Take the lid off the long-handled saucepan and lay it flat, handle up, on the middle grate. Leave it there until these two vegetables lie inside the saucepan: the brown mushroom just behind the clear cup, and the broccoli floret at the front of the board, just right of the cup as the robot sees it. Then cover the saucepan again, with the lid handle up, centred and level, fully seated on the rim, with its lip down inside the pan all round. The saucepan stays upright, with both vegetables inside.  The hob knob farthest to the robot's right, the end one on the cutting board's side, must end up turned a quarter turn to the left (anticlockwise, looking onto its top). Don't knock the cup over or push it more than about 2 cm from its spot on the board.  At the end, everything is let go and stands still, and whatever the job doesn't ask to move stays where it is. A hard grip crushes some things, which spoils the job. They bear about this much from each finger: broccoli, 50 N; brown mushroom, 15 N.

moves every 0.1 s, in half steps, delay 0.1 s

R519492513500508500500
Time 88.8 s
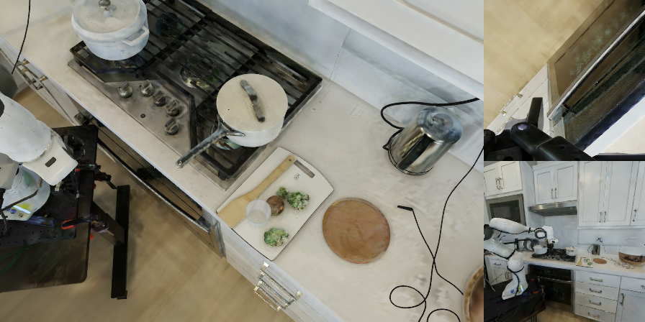C564 R405705337507600507496493600087e281630349

R542486527502516499500
R565476540501524497500
R586468550503528496500
R595466554503530496500
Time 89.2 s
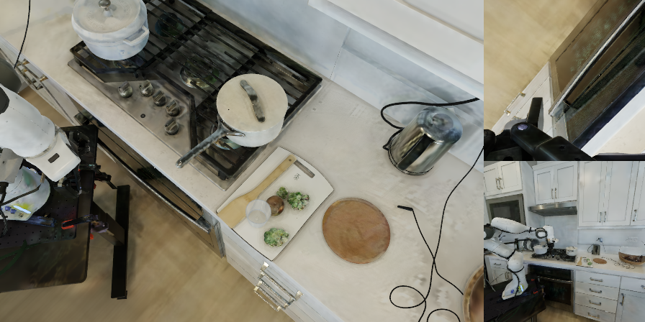C564 R409704340508599507502493600087e284629350

R600466556504532498500
R602466555504532498500
R602466555505532497500
R602468555505534497500
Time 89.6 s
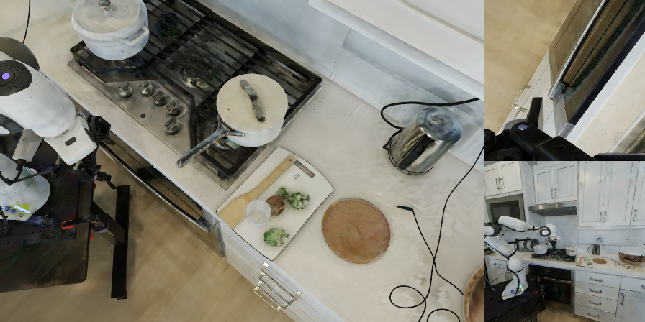C564 R420700348510599506517492598087e293625351

R602468555505534497500
R602468555505534497500
R602468555505532497500
R603468557507532497500
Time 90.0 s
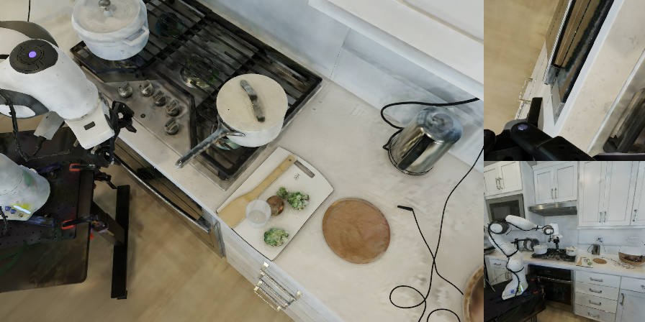C564 R433696355512599505532491594087e303622353

R603468557507534497500
R603470557507534497500
R604470559507534497500
R604472559508532498500
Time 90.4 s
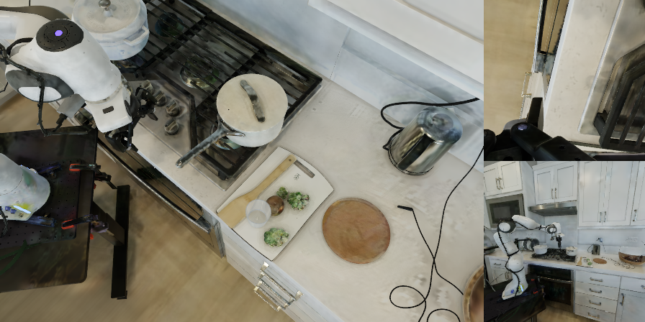C564 R445693363514599505546489588087e314620355

R604472559510532497500
R604472559510534497500
R602474560510534497500
R603474562510534497500
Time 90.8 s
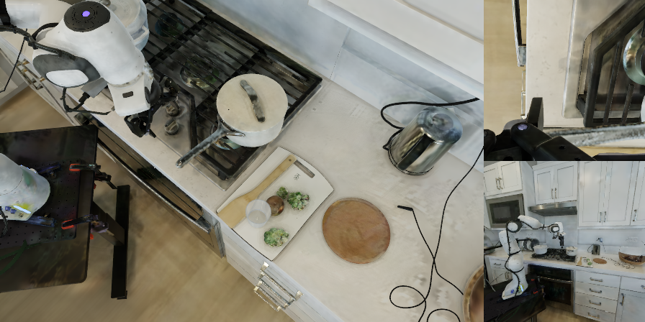C564 R457690370517598505559486580087e325620356

R603474562507532497500
R602474560507532497500
R603474557505532497500
R601476554505534497500
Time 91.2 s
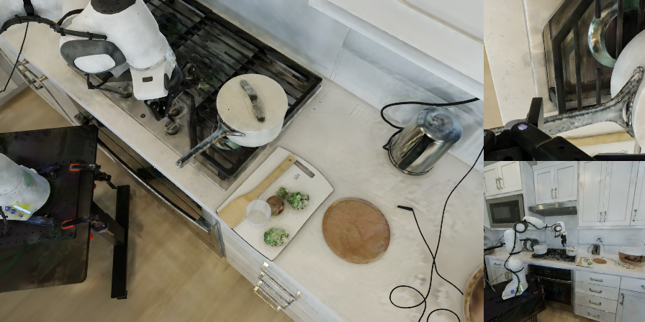C564 R470687379520598507570481569087e337622358

R600476552504534500500
R598478553504534500500
R598478551504532500500
R596478552504532500500
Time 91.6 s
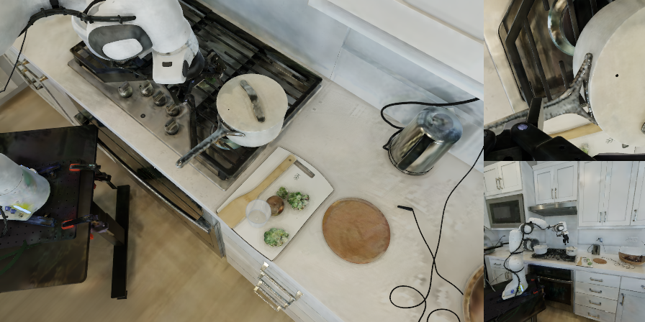C564 R483684387523597507579477556087e348625360

R590478550505532502500
R571482537504524503500
R564484532504522503500
R557484526501520502500
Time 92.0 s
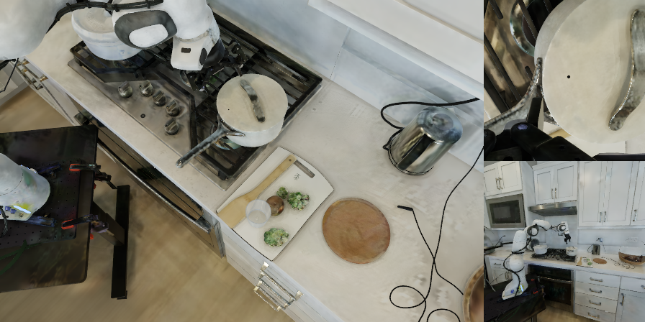C564 R494683394524597507586475545087e360630362

R551484522501518502500
R543486521501516502500
R535488517501514502500
R530488512498512501500
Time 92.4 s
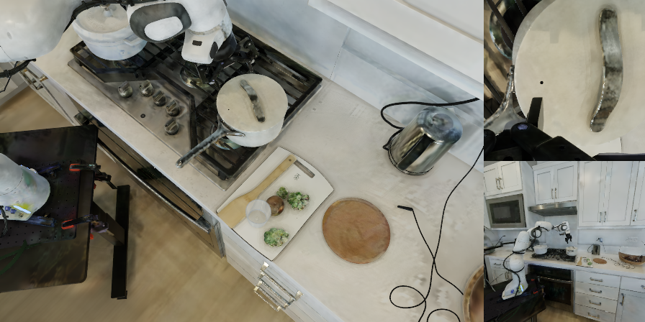C564 R500682398525597507589474538087e367635364

R527488509498510501500
R524488508498510501500
R522490509498510501500
R521490508498510501500
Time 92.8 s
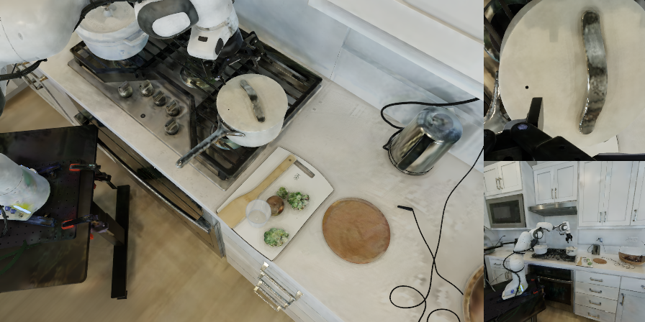C564 R503681400526596507590474534087e371638366

R519492507498510501500
R514492502498508501500
R508494498498506501500
R505494496
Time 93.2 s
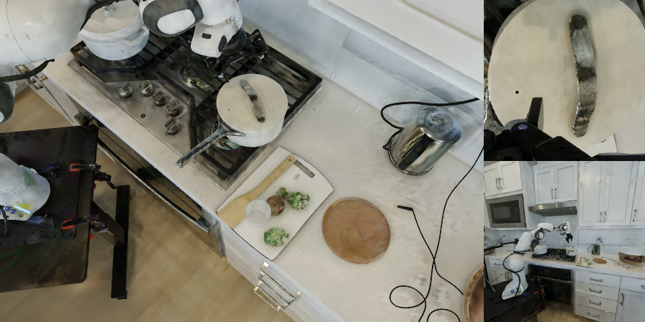C564 R506681401526596507591473532087e373640367

R502492495
R503492496
R501494497
hold
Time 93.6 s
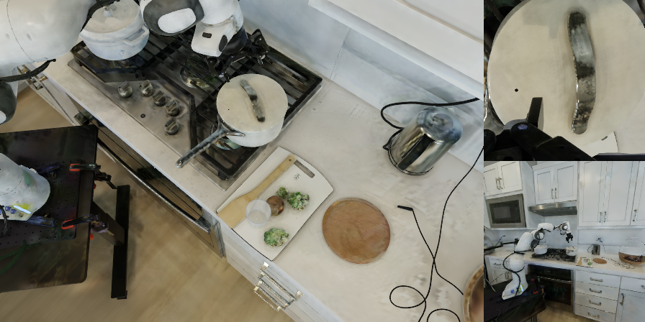C564 R506680401526596507591473531087e374641367

hold
hold
hold
hold
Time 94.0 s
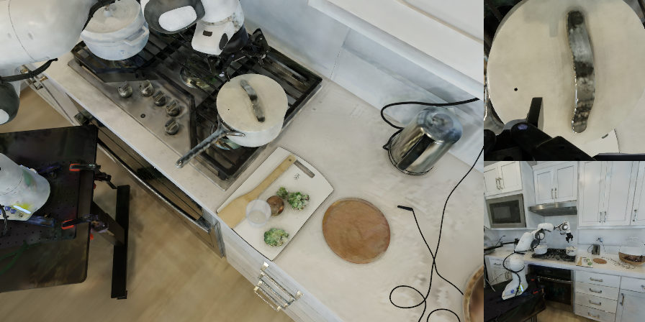C564 R506680401526596506592474530087e375642368

hold
hold
R505518496498498505463
R509538491497494508463
R518558487494492512466
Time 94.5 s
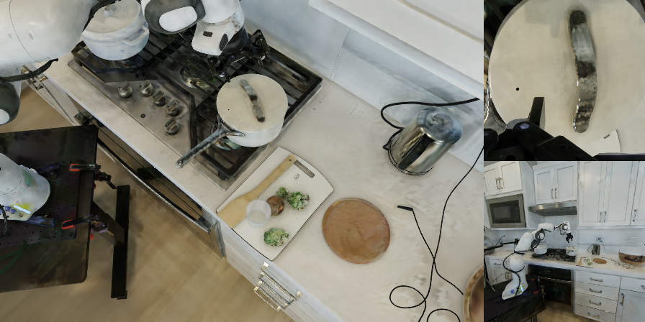C564 R506681400524597505592475530080e376643368

R526572485495488513476
R529576486495486513486
R530572488496486511495
R527562492499488507500
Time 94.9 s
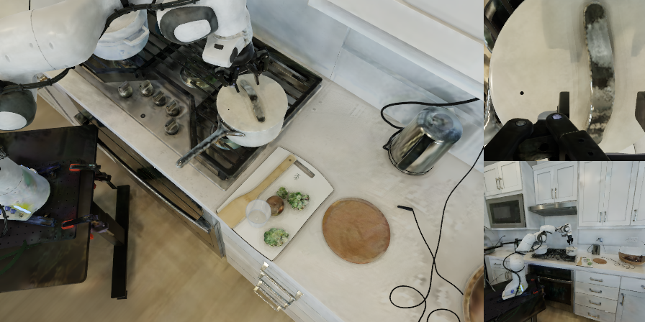C564 R508692398517599503593483533051e381648369

R523552493499490503500
R518540496501490502500
R515534495502492499500
R513520496501492497460
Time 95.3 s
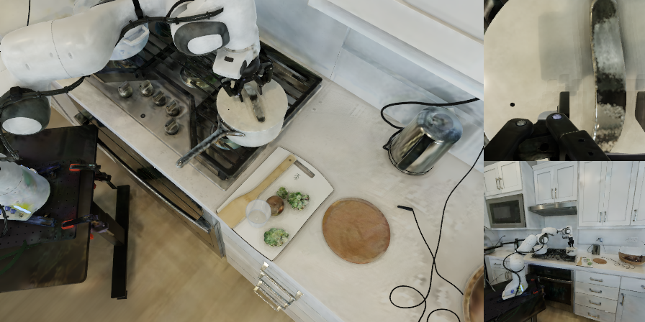C564 R510701398513599502593487535050e385653369

R513510496503492496460
R514504498502492495460
R513500498502494495462
R512502497503494496472
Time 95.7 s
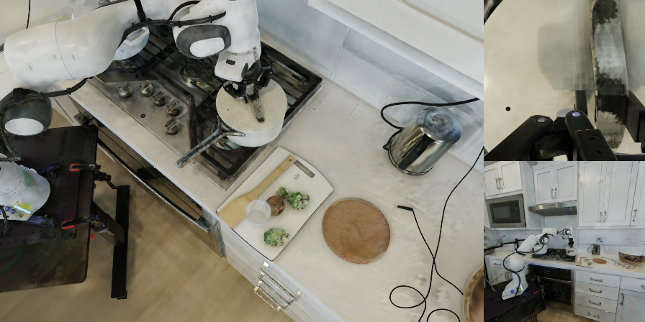C564 R510702398513599502593487535025e385654369

R509502496503494496478
R509502496503494496478
R507502497503496496478
R508480498
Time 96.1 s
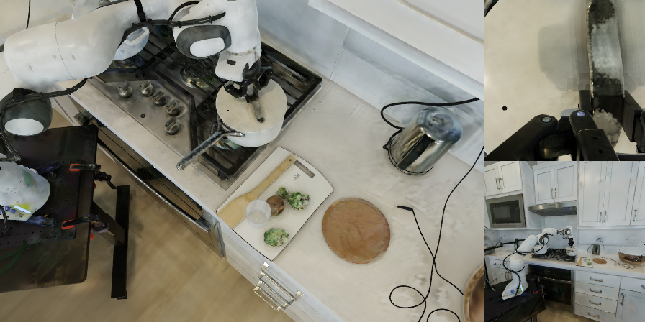C564 R510702398513599502592487537023e385654369

R505456497
R493442514
R480430532
R478440533
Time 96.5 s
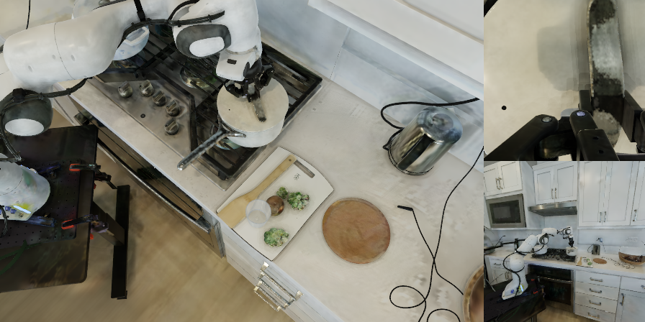C564 R511700398515599502591485538023e386654369

R474454530
R475466523
R476472516
R477474511
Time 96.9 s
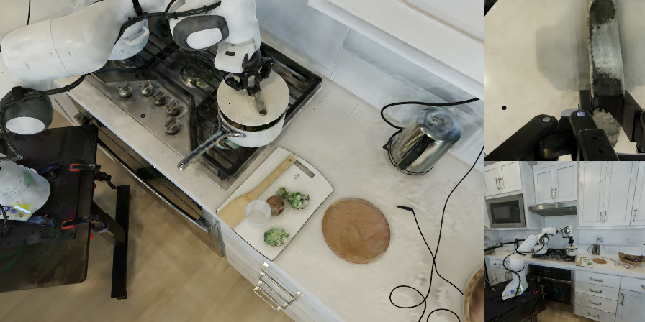C564 R511697400516599503591484539023e385654370

R477474511
R481476511
R485480510
R490490507
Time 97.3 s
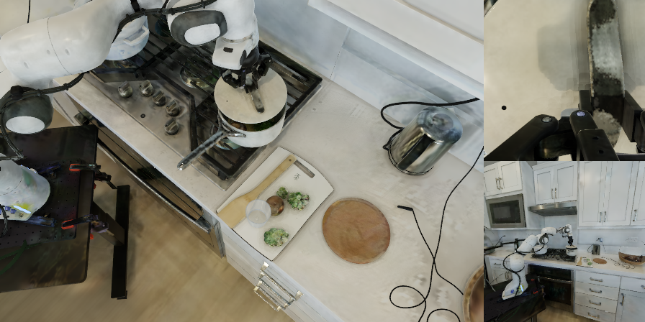C564 R509694401515599503591485539022e385654370

R495498504
hold
R500506500
R502504499
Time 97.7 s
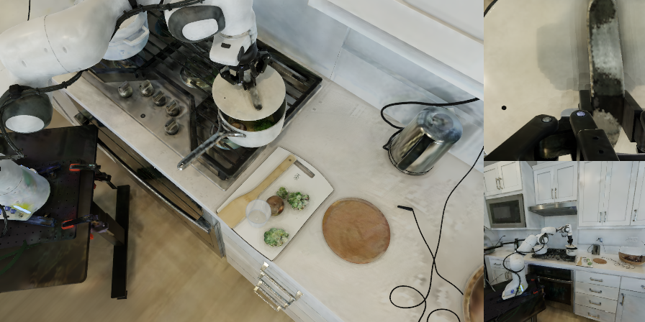C564 R508693402515599503592485537022e385654371

R502504499
R502504499
R502504499
R502504499
R502504499
R502504499
R501504497
R501502497
hold
